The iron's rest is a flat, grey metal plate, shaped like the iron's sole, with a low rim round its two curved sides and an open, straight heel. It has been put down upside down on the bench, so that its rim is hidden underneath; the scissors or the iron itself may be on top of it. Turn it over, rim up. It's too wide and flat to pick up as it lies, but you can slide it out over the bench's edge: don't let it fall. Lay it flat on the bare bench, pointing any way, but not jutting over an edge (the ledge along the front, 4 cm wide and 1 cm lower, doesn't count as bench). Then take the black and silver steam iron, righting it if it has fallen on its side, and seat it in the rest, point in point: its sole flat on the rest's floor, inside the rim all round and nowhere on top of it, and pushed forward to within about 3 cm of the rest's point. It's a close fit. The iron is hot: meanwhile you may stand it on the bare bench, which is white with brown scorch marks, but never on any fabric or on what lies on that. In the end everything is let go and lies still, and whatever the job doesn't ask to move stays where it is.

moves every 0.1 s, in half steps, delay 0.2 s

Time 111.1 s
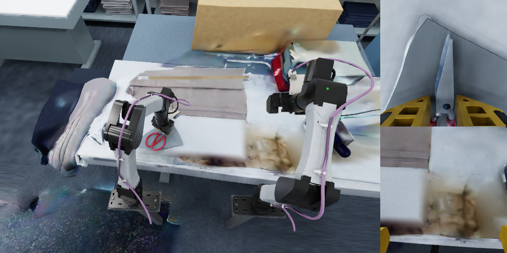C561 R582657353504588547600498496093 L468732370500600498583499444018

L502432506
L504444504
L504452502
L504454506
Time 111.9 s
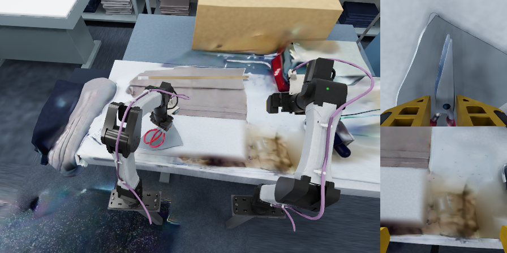C561 R582657353504588547600498496093 L467724370499600499583500444018

hold
hold
hold
hold
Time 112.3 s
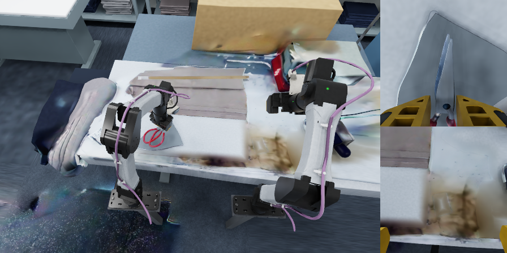C561 R582657353504588547600498496093 L467722370499600498583500444018

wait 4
L473504514500488500500
L445504525500474500500
L434504532500468500500
L426506537498464500500
L426512535496464500500
L433518524494466500500
L429520521492464501500
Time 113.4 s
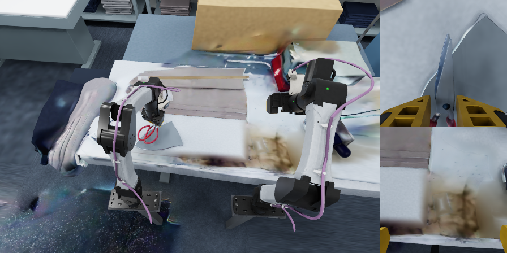C561 R582657353504588547600498496093 L457721376500600501591501458018

L427518523492462501500
L433518524492466501500
L427518523492464499500
L425518521492462499500
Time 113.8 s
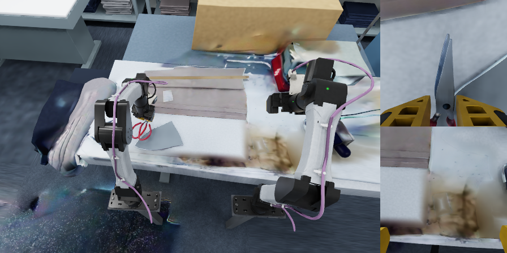C561 R582657353504588547600498496093 L445721381500600501597501477018

L433518518492466499500
L431518520492464499500
L429520521492462499500
L435520518490464499500
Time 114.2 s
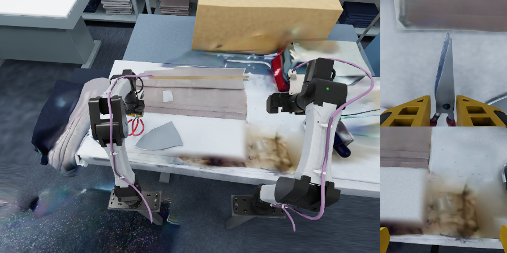C561 R582657353504588547600498496093 L433722387500600502600501495018

L435526514490464497500
L442530510490468497500
L450530505490472497500
L470540498490480497500
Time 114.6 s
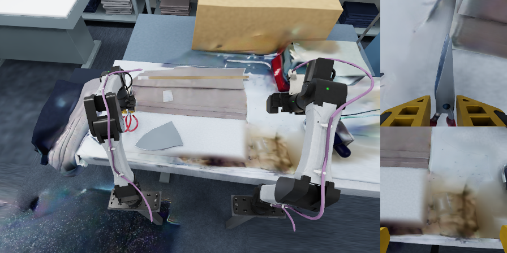C561 R582657353504588547600498496093 L422722393499600502599500514018

L486546493490488497500
L497550492492494497500
L498550494494496498500
L498544494494498498500
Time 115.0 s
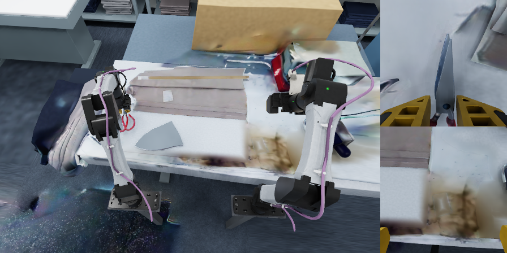C561 R582657353504588547600498496093 L417725394500600501597500523018

L497542492494498498500
L499540490494498498500
L499544490494498498500
L499548490494498498500
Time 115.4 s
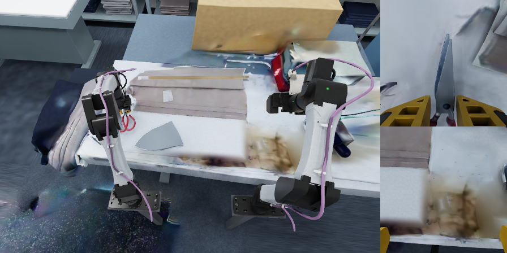C561 R582657353504588547600498496093 L417726394500600501597500524018

L499548490494498498500
L499550492494498498500
L499554490494498498500
L499550490494500498500
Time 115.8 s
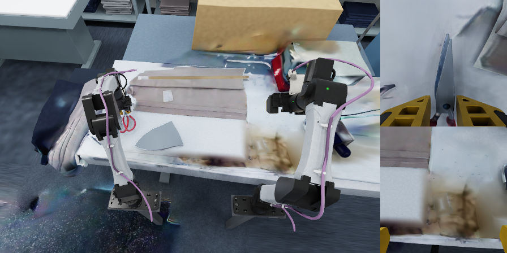C561 R582657353504588547600498496093 L417727394500600501597500524018

L499546490492500499523
L499540492494500498523
L499538492494500498515
L499536492494500498500
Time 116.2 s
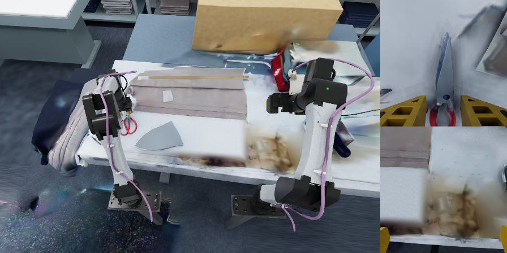C561 R582657353504588547600498496093 L417729394500600501597500524033

L499536492494500498500
L499532490494500498500
L499522492
L498510496
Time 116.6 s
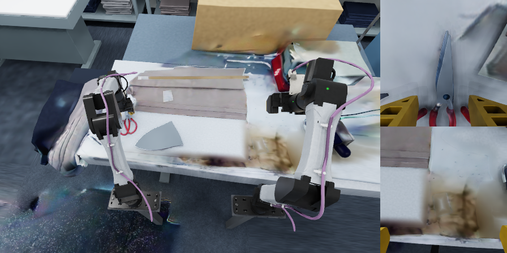C561 R582657353504588547600498496093 L417732394500600499597500524041

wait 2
L498464500500498500500
L500430498500496500500
L505420490500484500500
L511418479502474500500
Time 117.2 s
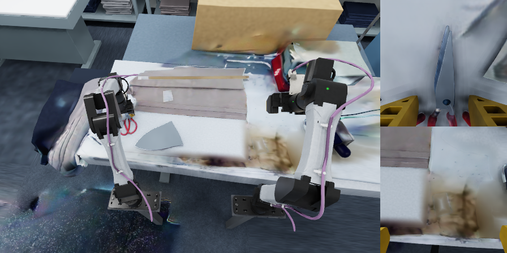C561 R582657353504588547600498496093 L418733393501600497597500524041

L520430465502460500500
L527436456504452500500
L533448452502446500500
L535458454502444500500
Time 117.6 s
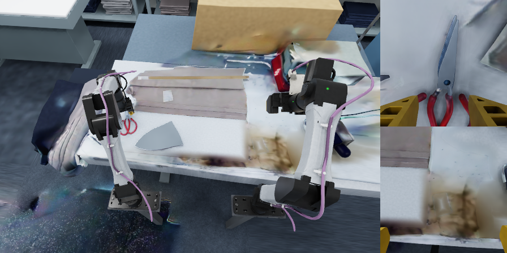C561 R582657353504588547600498496093 L418728391501600497593500536041

L540462463506444502500
L540464467508442501500
L538462474510442503500
L535462476512440503500
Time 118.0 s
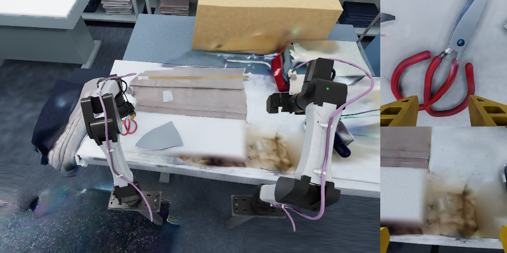C561 R582657353504588547600498496093 L422727381502600493580503560041

L534464474512442503500
L536464474510442503500
L536466474510442503500
L536468474510440501500
